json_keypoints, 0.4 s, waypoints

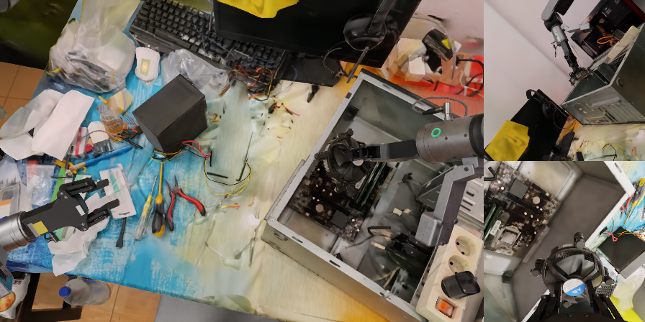R 440 -204 282, 15 47 -87, -29 86 41, 31. L 287 227 259, 57 -82 2, -55 -40 -73, 35. Camera 163 -45 883, 35 7 -93, 20 -98 0
{"right": {"points": [421.6, -260.7, 386.7, 447.1, -226.5, 271.7, 432.5, -182.5, 292.8]}, "left": {"points": [218.4, 325.3, 256.8, 271.6, 215.7, 239.0, 302.0, 237.7, 279.2]}}

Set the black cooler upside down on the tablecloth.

{"right": {"points": [403.4, -225.3, 375.4, 411.9, -135.9, 295.1, 408.2, -123.9, 310.6]}, "left": {"points": [259.1, 269.8, 280.6, 286.3, 150.6, 267.0, 306.0, 161.9, 316.5]}}
